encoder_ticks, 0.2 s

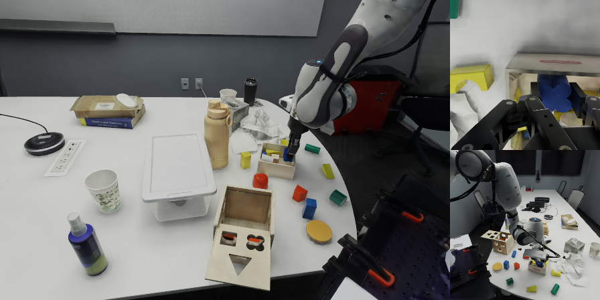R joints -25 48 1 -118 -15 172 -44, 536 -224 73, 10 -8 -99, -54 83 -12, 38. Camera 180 496 611, 57 -59 -58, -70 -72 4
1764,2589,2056,708,1876,4010,1546,38

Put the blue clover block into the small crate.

1782,2652,2041,757,1876,4035,1554,0
